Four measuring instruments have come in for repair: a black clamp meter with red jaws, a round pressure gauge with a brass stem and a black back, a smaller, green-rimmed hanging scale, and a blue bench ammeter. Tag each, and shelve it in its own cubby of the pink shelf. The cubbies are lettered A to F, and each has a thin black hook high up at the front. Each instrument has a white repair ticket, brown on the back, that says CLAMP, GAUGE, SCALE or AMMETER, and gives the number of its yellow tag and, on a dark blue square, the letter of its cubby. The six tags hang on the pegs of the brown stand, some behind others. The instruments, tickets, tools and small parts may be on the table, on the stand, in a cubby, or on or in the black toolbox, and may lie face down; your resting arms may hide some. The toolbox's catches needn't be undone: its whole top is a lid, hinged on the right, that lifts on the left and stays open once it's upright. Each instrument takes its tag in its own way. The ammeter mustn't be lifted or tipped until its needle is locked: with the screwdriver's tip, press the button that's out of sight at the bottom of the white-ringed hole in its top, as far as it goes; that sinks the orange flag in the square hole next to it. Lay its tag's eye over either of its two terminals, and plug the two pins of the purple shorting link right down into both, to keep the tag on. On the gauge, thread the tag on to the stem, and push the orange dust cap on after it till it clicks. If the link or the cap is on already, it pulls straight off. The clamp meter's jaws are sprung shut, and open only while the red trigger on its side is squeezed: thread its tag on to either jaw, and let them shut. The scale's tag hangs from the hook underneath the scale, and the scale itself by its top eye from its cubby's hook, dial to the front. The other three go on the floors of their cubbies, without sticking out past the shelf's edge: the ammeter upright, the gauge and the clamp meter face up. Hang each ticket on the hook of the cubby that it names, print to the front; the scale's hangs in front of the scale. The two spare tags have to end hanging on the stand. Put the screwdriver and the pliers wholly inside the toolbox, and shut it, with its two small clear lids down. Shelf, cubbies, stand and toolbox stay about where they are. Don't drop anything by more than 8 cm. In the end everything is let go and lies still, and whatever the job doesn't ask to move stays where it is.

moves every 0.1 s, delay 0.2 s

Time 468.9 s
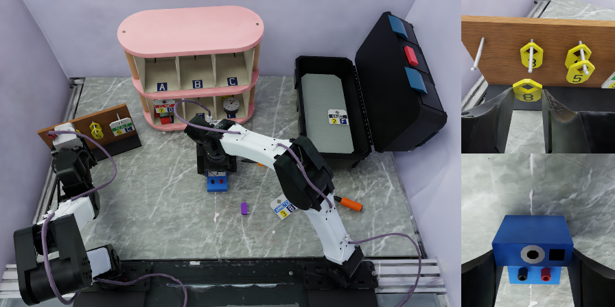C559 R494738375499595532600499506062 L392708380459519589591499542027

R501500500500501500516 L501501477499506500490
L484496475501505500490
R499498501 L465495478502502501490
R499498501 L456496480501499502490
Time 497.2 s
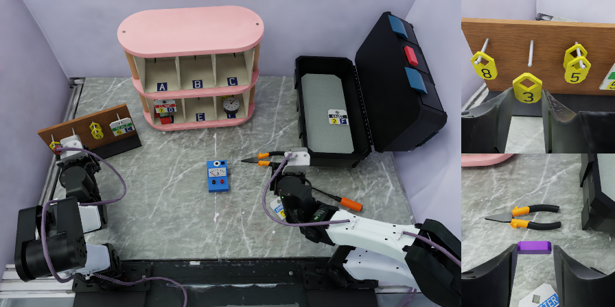C559 R541712366497528596600498504036 L399705375459504591591500541027

L565531482451507492490
L572547477441510493490
L578553470437512494490
L580549464437513495490
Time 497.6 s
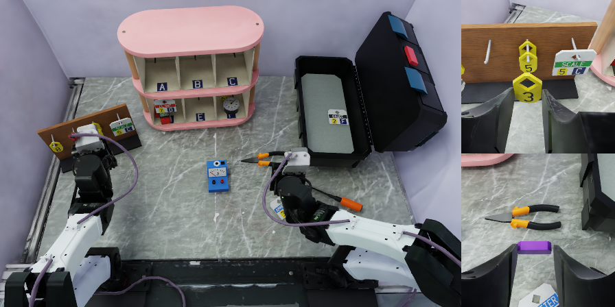C559 R541712366497528596600498504036 L416701376471525592595501530027

L577543460439512495490
L566542456442509498490
L555539454445507500490
L552534455448508501490
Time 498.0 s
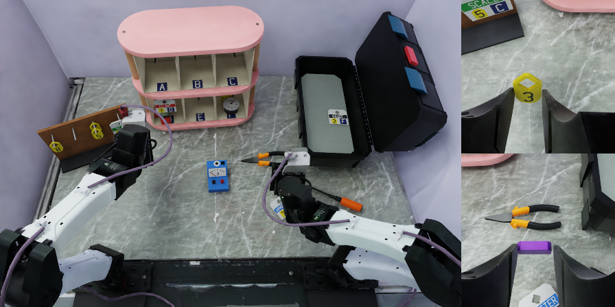C559 R541712366497528596600498504036 L446709374490569572600506507027

L554528459450510501490
L558525460451510499490
L558523460451510498490
L557524469459507499490
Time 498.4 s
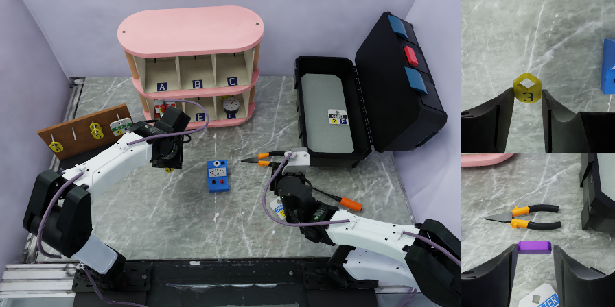C559 R541712366497528596600498504036 L468719369497594533599506491027

L555525477466504500490
L543521478476503501490
L532516478483502502490
L513506477488501503490
